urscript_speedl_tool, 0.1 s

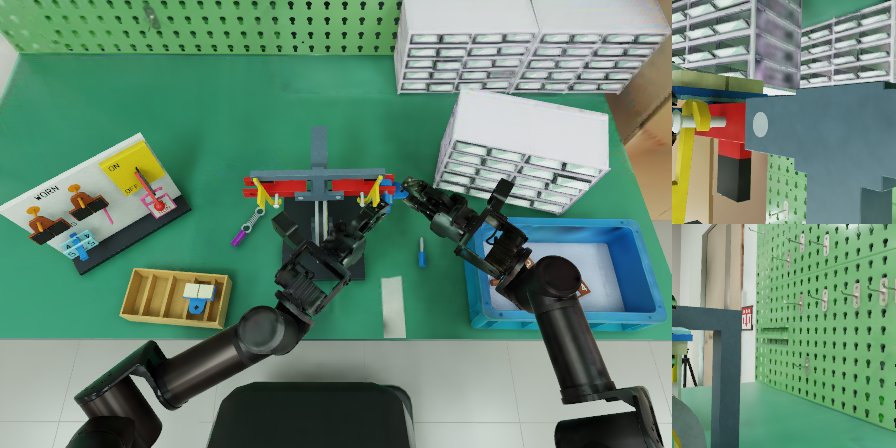R 141 731 421, -78 0 62, 1 100 1, 27. L 83 715 371, 66 1 75, 1 -100 1, 15. Camera 990, 0 90 43, 100 0 0

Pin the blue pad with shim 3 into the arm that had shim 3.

speedl(in_tool([0.001, 0.001, -0.040, 0.00, 0.00, 0.00]), a=5) # right
rq_move(188) # right
speedl(in_tool([0.004, -0.003, 0.001, 0.00, 0.00, 0.00]), a=5) # left
rq_move(255) # left
